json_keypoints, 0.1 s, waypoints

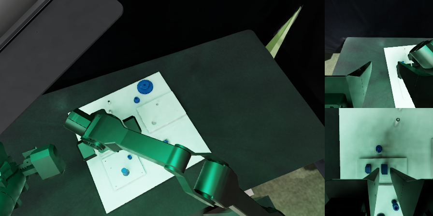R 410 78 52, 33 4 -94, 11 -99 0, 20. L 353 243 282, 75 -1 -66, 0 -100 1, 50. Camera 131 -8 757, 41 -14 -90, -36 -93 -2
{"right": {"points": [370.5, 73.6, 165.3, 408.0, 98.4, 52.2, 412.6, 58.5, 52.1]}, "left": {"points": [262.2, 243.6, 361.2, 352.6, 207.7, 282.5, 352.7, 278.0, 282.0]}}

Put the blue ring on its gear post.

{"right": {"points": [371.2, 72.4, 179.4, 405.7, 114.3, 66.4, 414.7, 42.5, 65.7]}, "left": {"points": [262.2, 243.8, 361.6, 351.9, 207.9, 282.2, 352.1, 277.9, 281.7]}}
